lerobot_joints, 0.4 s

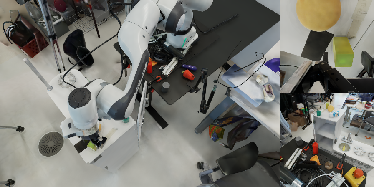R joints 18 59 3 -54 0 126 -9, 791 293 719, 19 10 -98, -49 87 -1, 60. Camera 715 552 1535, -27 -36 -89, -80 60 0
{"j1.pos": 18.4, "j2.pos": 58.7, "j3.pos": 2.9, "j4.pos": -54.4, "j5.pos": -0.4, "j6.pos": 126.2, "j7.pos": -9.3, "grip.pos": 68}

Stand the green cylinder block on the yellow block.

{"j1.pos": 20.6, "j2.pos": 36.3, "j3.pos": 2.2, "j4.pos": -88.3, "j5.pos": -0.6, "j6.pos": 136.6, "j7.pos": -3.1, "grip.pos": 68}
